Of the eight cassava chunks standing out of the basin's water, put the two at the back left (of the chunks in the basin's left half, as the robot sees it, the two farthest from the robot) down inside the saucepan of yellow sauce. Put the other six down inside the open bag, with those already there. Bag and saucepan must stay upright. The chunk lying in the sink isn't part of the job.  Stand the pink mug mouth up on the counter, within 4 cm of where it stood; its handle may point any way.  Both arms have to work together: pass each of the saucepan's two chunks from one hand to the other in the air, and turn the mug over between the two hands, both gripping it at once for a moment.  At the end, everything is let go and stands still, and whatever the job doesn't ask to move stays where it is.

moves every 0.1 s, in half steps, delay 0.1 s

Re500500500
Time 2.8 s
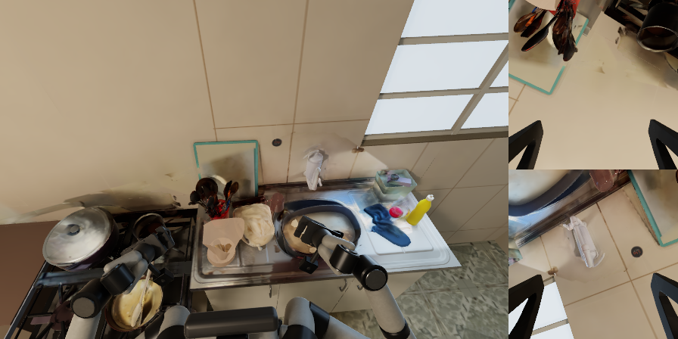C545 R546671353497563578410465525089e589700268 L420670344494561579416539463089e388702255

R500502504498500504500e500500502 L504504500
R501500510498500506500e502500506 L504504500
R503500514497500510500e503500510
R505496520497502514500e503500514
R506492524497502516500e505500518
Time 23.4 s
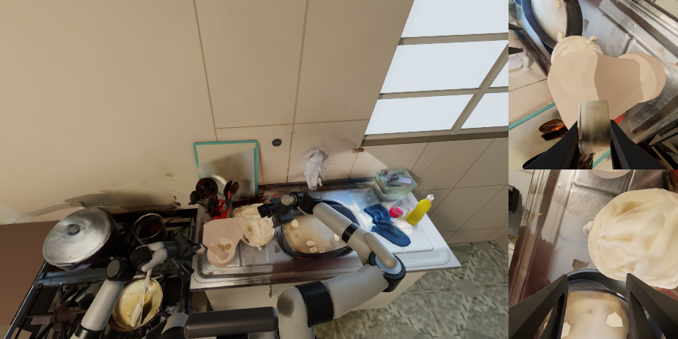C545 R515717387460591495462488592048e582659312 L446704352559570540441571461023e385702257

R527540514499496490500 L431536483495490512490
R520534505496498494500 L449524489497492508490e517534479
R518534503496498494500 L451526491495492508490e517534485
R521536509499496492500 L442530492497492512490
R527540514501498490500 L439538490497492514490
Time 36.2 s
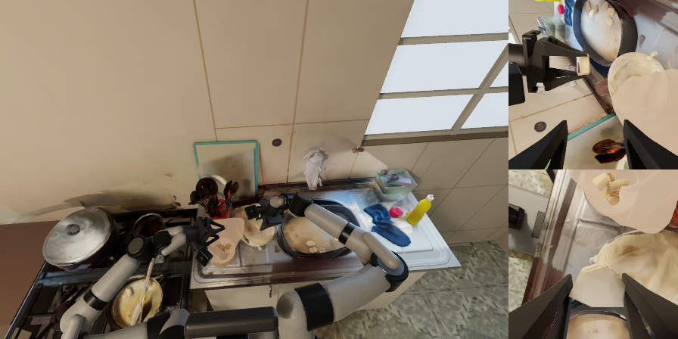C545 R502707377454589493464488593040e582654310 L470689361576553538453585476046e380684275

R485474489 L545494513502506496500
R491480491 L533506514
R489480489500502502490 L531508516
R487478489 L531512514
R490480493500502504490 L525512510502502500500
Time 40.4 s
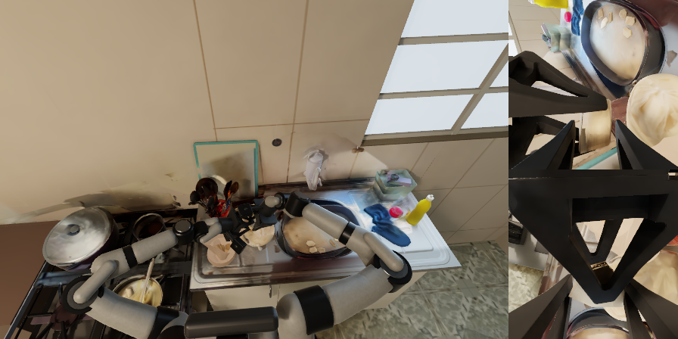C545 R495698372449586493467488594040e582651309 L495697373579551534455586474028e388663302

L500502500500500500476
L500500500500500500477
L500500500500500500476
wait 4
R500500498500500500514
R500500498500500500511
R500500498500500500510
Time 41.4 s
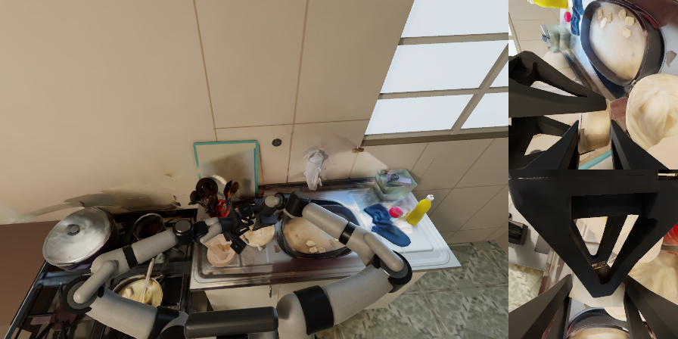C545 R495698371449586493466488593048e582651309 L495697373579551534455586474024e388663301

hold
hold
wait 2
R515512509 L479484491
R533524516 L457470481
R547532521498502500500 L437468476500498502490
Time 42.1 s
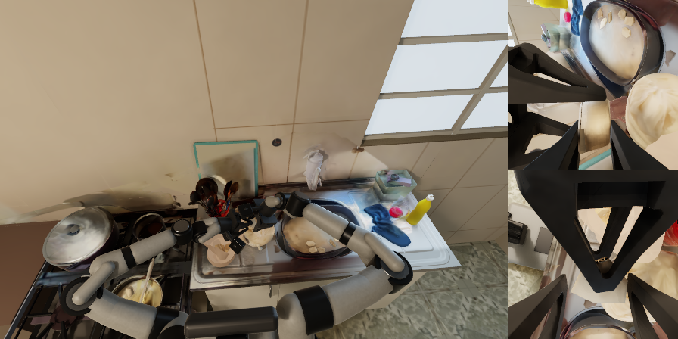C545 R497698372448585494466486593049e582651308 L491695371579551534455586474023e387665298

R555540522498506498500 L434478471498496504490
R553540516498506496500 L432484469498496504490
R536528508498504496500 L457486481
R533528510496510494500 L455500481498496506490
R539532511498514494500 L446518470495494512490
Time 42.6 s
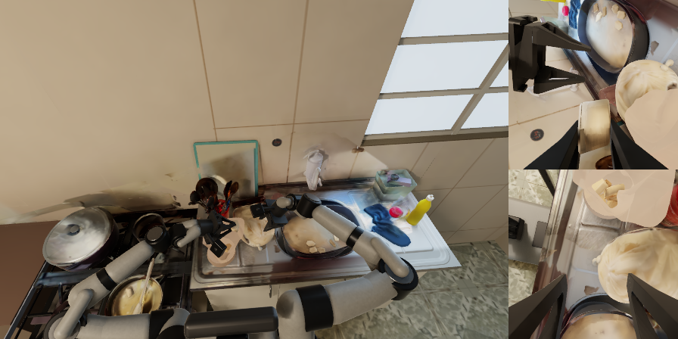C545 R506705376449586495470487595049e584652305 L477692366575556535452583471023e381676283

R551540511497518492500 L432516467495492510490
R539530513498514494500 L455510481498496506490
R535526512500514494500 L457512481497496508490
R539530513501518492500 L446522472497494512490
R549538511499522490500 L432522469495492510490
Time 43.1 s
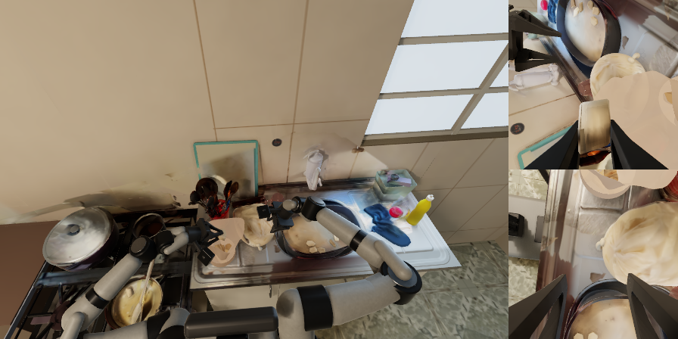C545 R515711378454589500481491598049e585652302 L463696359569562537448578465023e380687272

R532526508500514494500 L455516479498494506490
R531524510500514494500 L457516481497494508490
R539530511501516492500 L446522474495494512490
R547538511499520490500 L434530469493492512490
R534528508498514494500 L455518481497494508490
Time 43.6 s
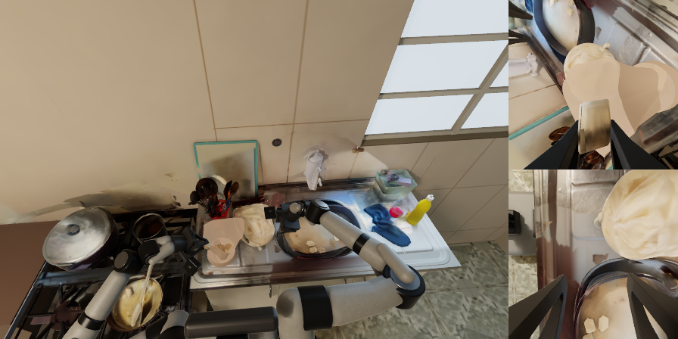C545 R524717379459591504494493600049e586651300 L451702353561570537443572460023e383698261

R533524510500514494500 L457520483497494508490
R543528513501518492500 L445528478495494512490
R551538511499520490500 L430534475495490512490
R538528509498514494500 L451520487498492506490
R536526508500514494500 L455524485495494508490
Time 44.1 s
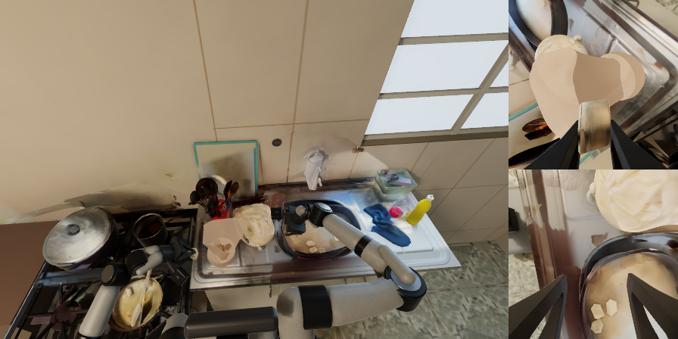C545 R530721381463593507504494600049e586652299 L440707348555574538441567455023e387704253

R543530511501518492500 L445534480495494512490
R551538509499520490500 L433540477495490514490e526536472
R536528506498514494500 L453526487495492508490e519532481
R536526508498514494500 L459524487497494508490
R541530511499518492500 L449532485497494512490
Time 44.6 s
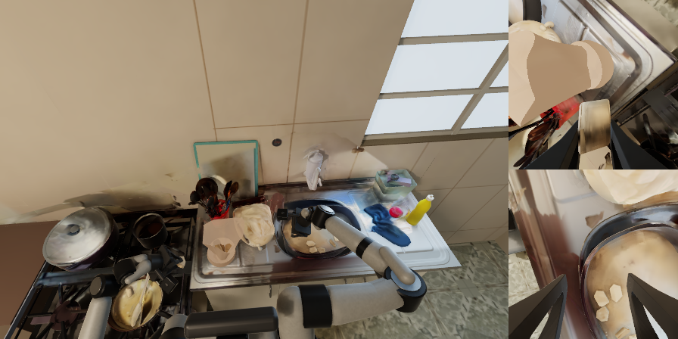C545 R538727382469594510515494599049e587653299 L428714344548579537439561449023e391710247

R549536511497522492500 L435544480495490514490
R532528506498512494500 L455530485495492508490
R530526506498512494500 L459530485495494508490
R536532506496516494500 L447540482495494512490
R545538509497520492500 L435548480495490514490
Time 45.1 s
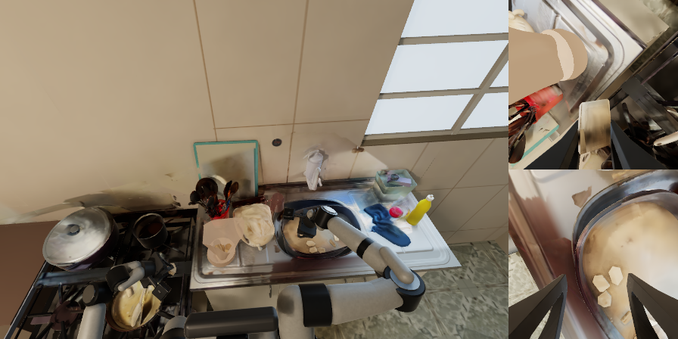C545 R548732384476596512529495595049e587654300 L416723340538585537436553445023e395713243

R532530506496514494500 L459532483495494508490e515516489
R528528506496512496500 L459530483495494508490e513516493
R534530508496514496500 L449536483495494510490
R546536507496520494500 L435544480495490512490
R528526504496514496500 L457532485495494508490
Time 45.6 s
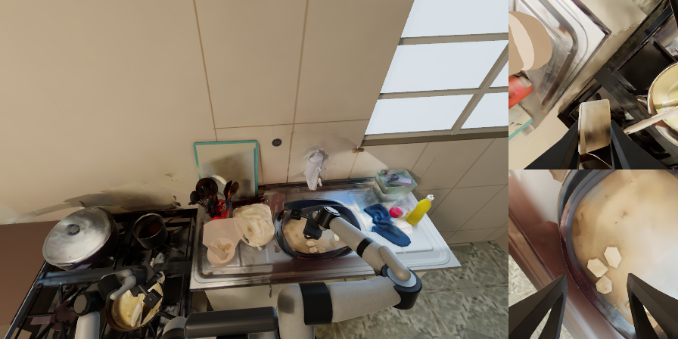C545 R556738385481598512540496592049e587656302 L405731337530588536435547440023e397715240

R526524506496512496500 L459532485495494508490
R533528510496514496500 L449540481495492512490
R543534509494520494500 L437546478493490514490
R530526506496514496500 L459530483495494508490
R524524508496512496500 L459530485495494508490
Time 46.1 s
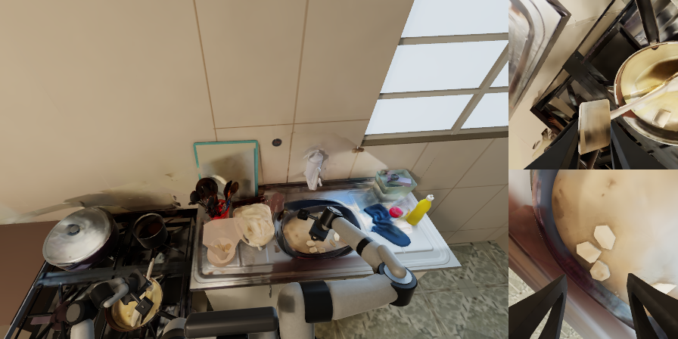C545 R565744386487599510551498586049e587659304 L394740333520592534435539434023e400717238

R533526510496516496500 L449538481495494510490
R543532509494518494500 L437546478495490512490
R528526506496512496500 L461526487497494508490
R526524508496512496500 L461526487497494508490
R533528510496516496500 L451534485497494510490
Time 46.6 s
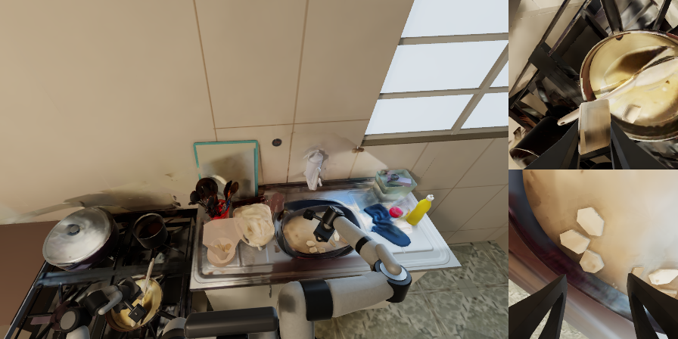C545 R572749388490599507561500579049e586663307 L383749328511594531436531430023e401719238

R545534509494520494500 L439544480495492512490
R528528504496512494500 L461526487498494506490
R526524506496510494500 L461524489498494506490
R535526510496514494500 L451534485497494510490
R546532507494518494500 L441542480495492512490
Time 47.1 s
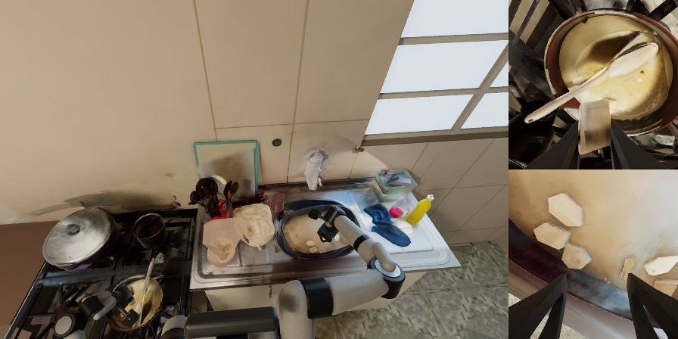C545 R579754390494600505570501571049e585667311 L372757325502596528437523426023e402721239

R528528500494512496500 L461526487497494508490
R518522501496508496500 L468518492500496506490
R518518505496508496500 L470518492500496506490
R522518503496510498500 L469522488498494504490e500502504
R516518499496508498500 L476516492498496504490e498498502
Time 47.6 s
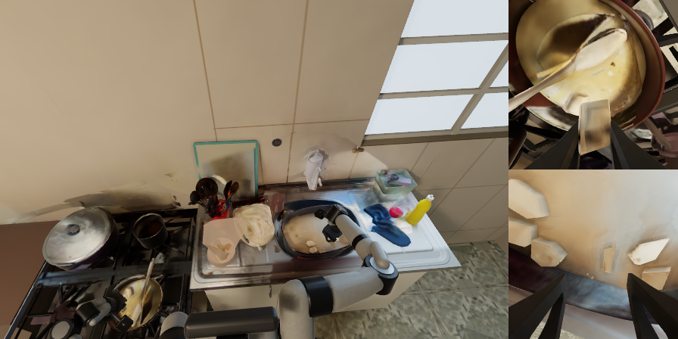C545 R587758391498600503577499564049e584671314 L362764322495596526440517422023e403724242

R510518497496506500500 L480514493
R508516499 L484512493498498504490
R510512499496504498500 L484508495
R508512499 L488506497
R504512498496504500500 L488510495500498502490
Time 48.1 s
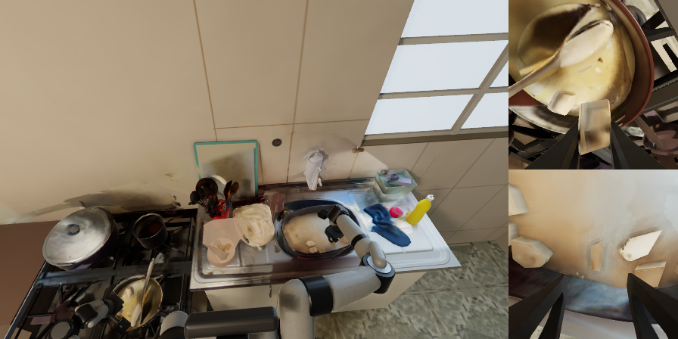C545 R590761392501600502580498560049e583673316 L358767320491597524440515421023e403725243

R504510498 L486510495
R504510494 L490506495
R500508494 L494502498
R498508496
R498506496
